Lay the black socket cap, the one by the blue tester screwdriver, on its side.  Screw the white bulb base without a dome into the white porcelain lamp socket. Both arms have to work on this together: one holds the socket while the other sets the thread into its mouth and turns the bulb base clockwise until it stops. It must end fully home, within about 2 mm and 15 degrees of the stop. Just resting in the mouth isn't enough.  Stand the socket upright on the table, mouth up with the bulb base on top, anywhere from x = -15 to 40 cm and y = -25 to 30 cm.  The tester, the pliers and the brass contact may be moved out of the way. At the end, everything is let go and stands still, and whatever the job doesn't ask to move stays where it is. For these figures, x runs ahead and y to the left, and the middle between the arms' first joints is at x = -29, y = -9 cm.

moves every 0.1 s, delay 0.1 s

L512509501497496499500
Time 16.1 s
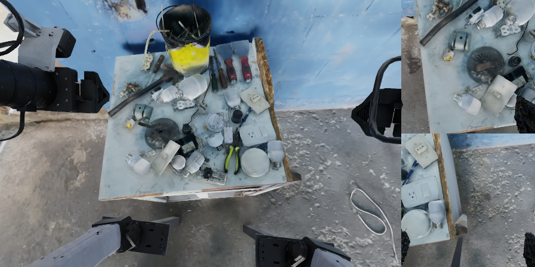C567 R574575288508588547599498488094 L437577305504588547600500492094

L523519503494492499500
L533527505492489498500
L533528507492486498493
L530527508493482498493
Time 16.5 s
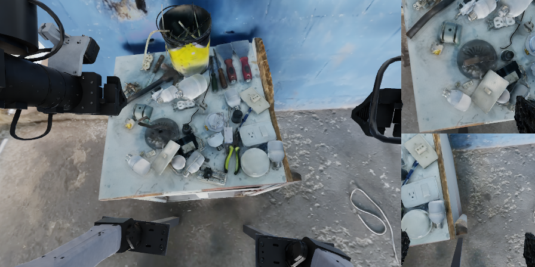C567 R574575288508588547599498488094 L445583304504592540600499494093

L529527509493481498500
L530527508493480498500
L530527508493480498500
L531528507492480499500
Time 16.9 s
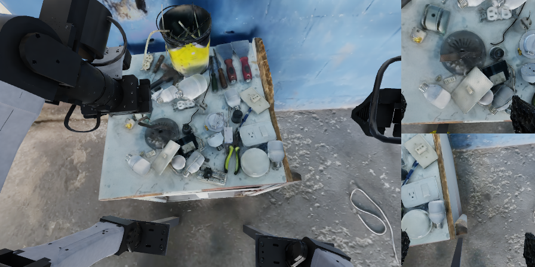C567 R574575288508588547599498488094 L456592306501595531600497506088

L531528507492481499493
L532529506492481499493
L532527506493481499500
L533526505493482499500
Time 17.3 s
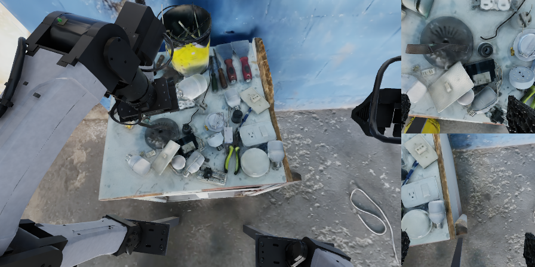C567 R574575288508588547599498488094 L467602308498598521598498521081

L533525506493482498500
L534523507493482498500
L536521507493483497493
L538521505492484496493
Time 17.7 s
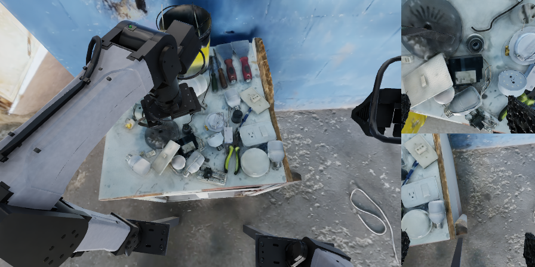C567 R574575288508588547599498488094 L477613309494599511594501535080

L539523503491485495500
L539526500489487493500
L537527497487490492500
L534525496487492491500
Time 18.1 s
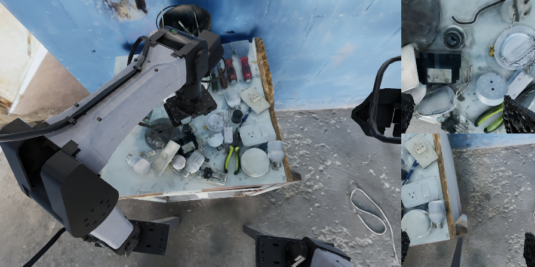C567 R574575288508588547599498488094 L487622312496600503589503546075

L528517496489494492500
L524513494490496492500
L522510494490497493500
L520510493490498493500
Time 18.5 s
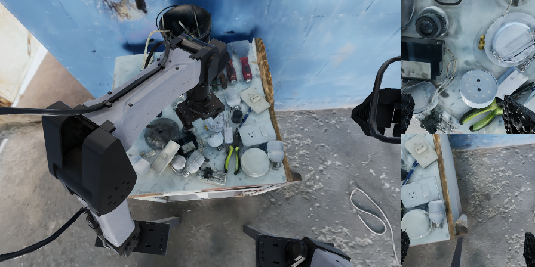C567 R574575288508588547599498488094 L493630312501600493586502550075

L518510493491499494500
L515508492492499495500
L514506493493499495500
L513506493492499496500
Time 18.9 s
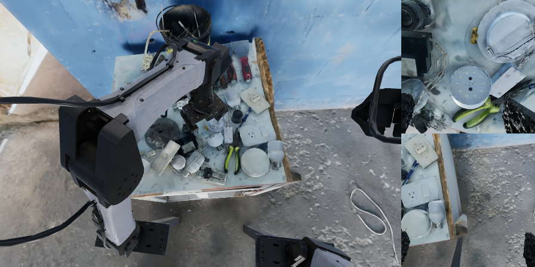C567 R574575288508588547599498488094 L496634312506599488586501551075

L513506493492499496500
L512506493492499496500
L510503493493499497500
L509500494495499497500
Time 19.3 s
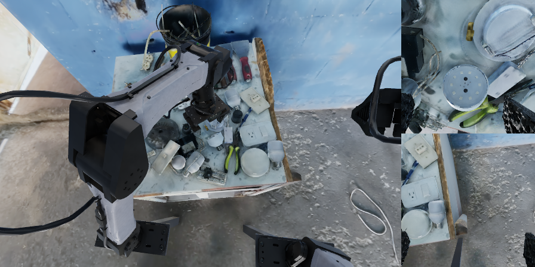C567 R574575288508588547599498488094 L498636311508598484586501551075

L507499494496499498500
L506498494496499498500
L506498494496500498500
L506498493495500498500
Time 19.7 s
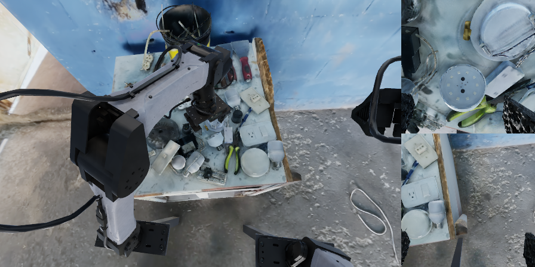C567 R574575288508588547599498488094 L499637311509598484586500551075

L505498494496500499500
L502499493496500500500
L499500492496500501500
L497500493497500502500
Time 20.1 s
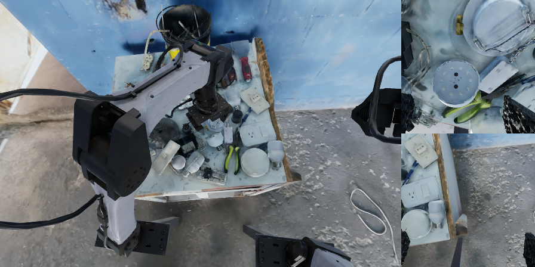C567 R574575288508588547599498488094 L501636311512598482586499551075

L497500496
L498500498
hold
hold
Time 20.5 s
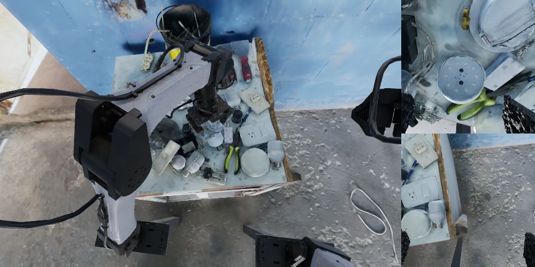C567 R574575288508588547599498488094 L500636310511597480586501551075

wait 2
L501510498496500497500
L503518497492500495500
L503521496491500494500
L504521495492500494500
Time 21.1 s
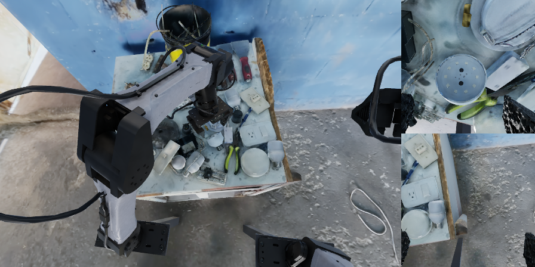C567 R574575288508588547599498488094 L501639308511596476586503551075

L502517497495500494500
L501516498497500494500
L500517499497501495500
L500518500498501496500
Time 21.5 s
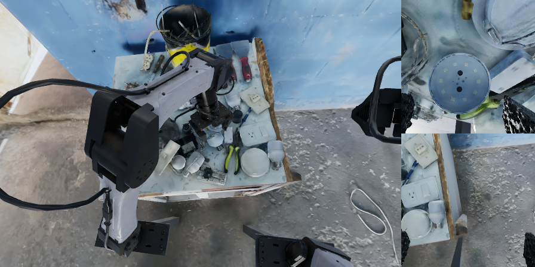C567 R574575288508588547599498488094 L503642306514594470586504552075

L500517501499501496500
L500516500500501497500
L500516500501501497500
L500515500501501497500
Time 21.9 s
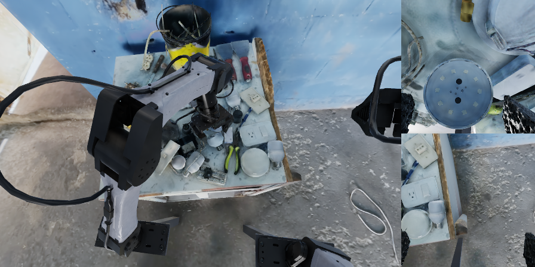C567 R574575288508588547599498488094 L503645306515594468586504552075

L500512500501501497500
L500509502501501497500
L499507502500500497500
L499507501
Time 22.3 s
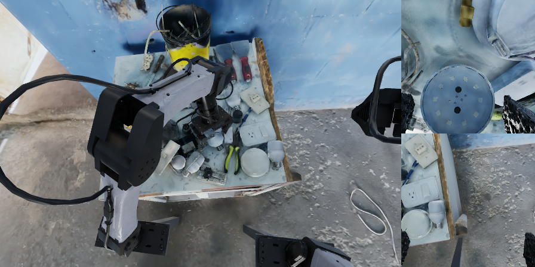C567 R574575288508588547599498488094 L503647306515594469586503552075

L499507501
L499506501
L499504502
L499502502
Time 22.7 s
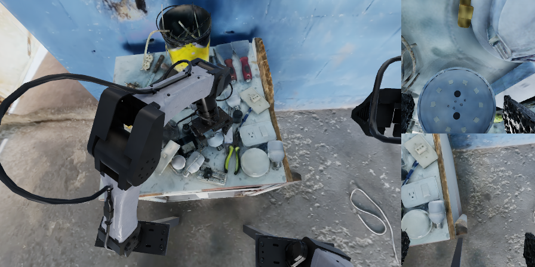C567 R574575288508588547599498488094 L503648305517593468586502551075

L499501501
hold
hold
hold
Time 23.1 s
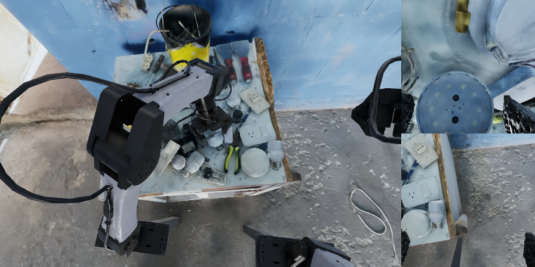C567 R574575288508588547599498488094 L503649306518593469586501551075

L499500499500500500492
L499500499500500500492
L499500499500500500484
L500499501501500500484
L500499501501500500484
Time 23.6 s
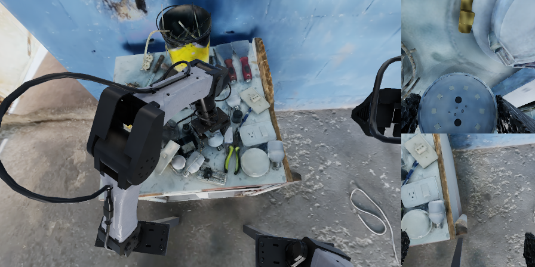C567 R574575288508588547599498488094 L503649305517593468586502551058

L500499501501500500484
L500499501501500500484
L500499501501500500492
L500499501501500500492
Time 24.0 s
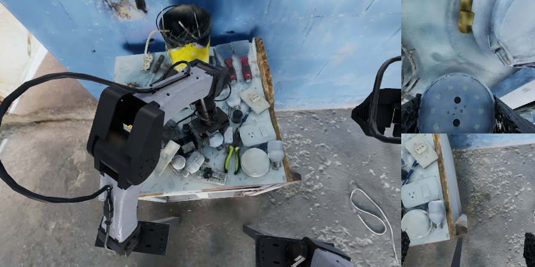C567 R574575288508588547599498488094 L503649305517593468586502551054

L500499501501500500492
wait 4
L500484501504500502490
L500469501508500504490
L500468501508500505490
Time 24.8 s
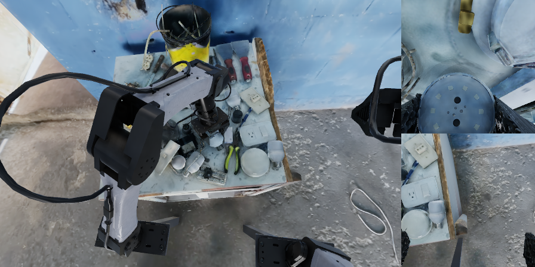C567 R574575288508588547599498488094 L503649305517593468586501551054

L496455502510499505490
L493447501511497505490
L493453501509497505490
L484452502510494501490
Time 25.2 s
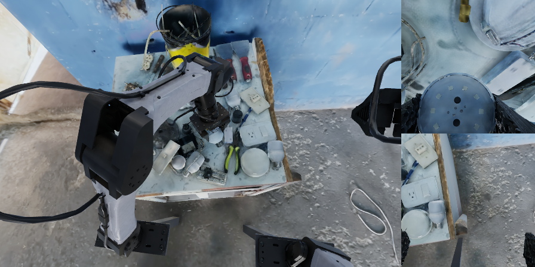C567 R574575288508588547599498488094 L502641307516596476586499552054

L476454502510491498490
L474461500508490497490
R491510505502501500494 L471466504507489496490
R481521511503501500494 L474471506507489495490
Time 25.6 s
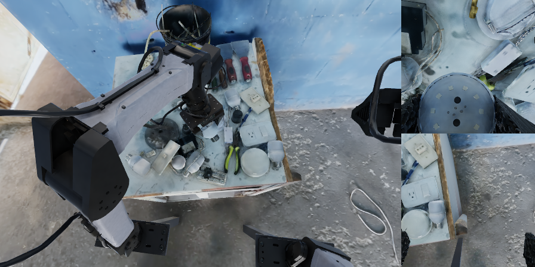C567 R574575288507588547599498488093 L497629307521597486582491556054

R474529515505502499500 L474474506507489493490
R482516514507504498500 L483477505506491493490
R486511517510507497494 L485474506507491491490
R486511520512508497494 L486473506507491490490
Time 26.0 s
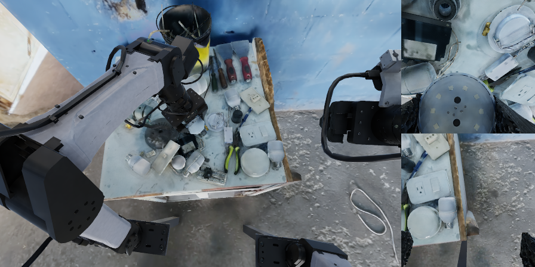C567 R565586291505589545600499491087 L487624309525597493575485564054

R479519521511507498500 L482471505508490488490
R486512518510507498500 L487473506507492490490
R487511520511507498494 L488472506508493490490
R485512522512508498494 L488472505507493489490
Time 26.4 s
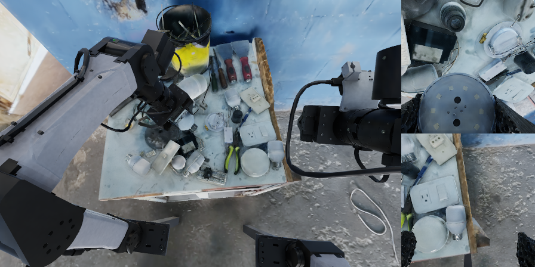C567 R558594295507587548599498489082 L480619310532595500567477570054

R479519522512507499500 L482471505508491488490
R485512519511507499500 L487473505508493490490
R487511520512508499494 L488472505509495489490
R484512523512508499494 L488472506509495489490
